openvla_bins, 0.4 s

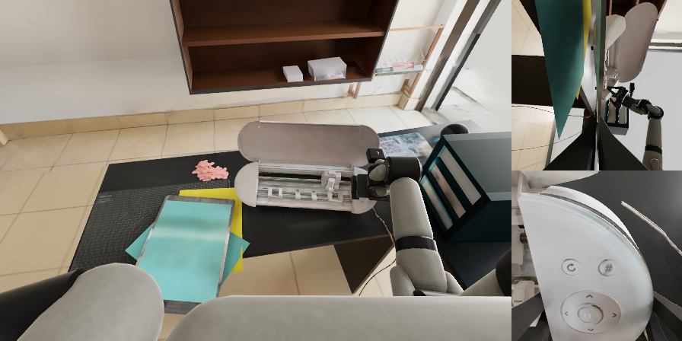R 333 67 770, 6 26 96, 100 6 -8, 69. L -216 308 573, 56 -54 63, 3 -74 -67, 2. Base. Camera 687, -1 -69 -73

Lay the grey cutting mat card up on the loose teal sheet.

124 140 133 121 125 129 153 128 128 128 128 128 128 0 128 128 128
